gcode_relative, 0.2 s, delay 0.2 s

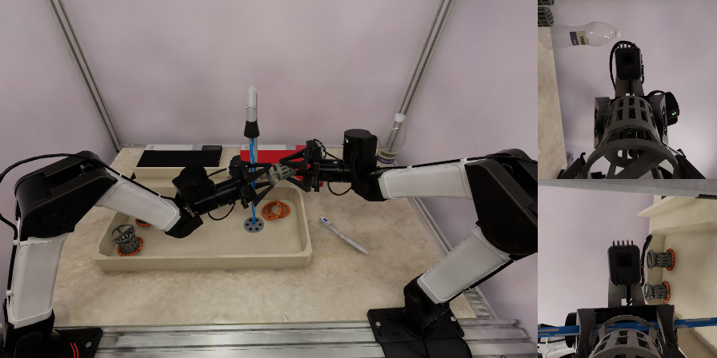R 317 -126 216, 30 94 -15, 4 -17 -98, 45. L 299 -81 207, 31 -94 17, -6 16 98, 58. Camera -199 -35 638, 75 -7 -66, -7 -100 2

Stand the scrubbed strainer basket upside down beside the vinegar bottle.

T1 G91 G1 X0.0 Y0.0 Z0.0 A0.0 B0.0 C0.0 S0.0
T2 G91 G1 X0.0 Y0.0 Z0.0 A0.0 B0.0 C0.0 S23.5
